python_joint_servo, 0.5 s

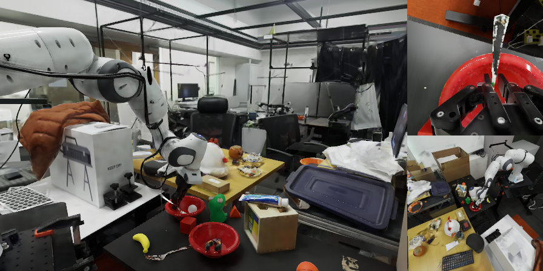R joints 16 73 5 -72 19 138 55, 609 287 43, -20 27 -94, 81 59 0, 19. Camera 168 -571 573, 55 80 -21, 82 -57 0
arm.servo_j([0.285, 1.277, 0.089, -1.263, 0.339, 2.411, 0.965])
arm.gripper.move(0.019)

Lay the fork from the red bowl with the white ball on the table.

arm.servo_j([0.276, 1.233, 0.096, -1.319, 0.342, 2.422, 0.961])
arm.gripper.move(0.000)
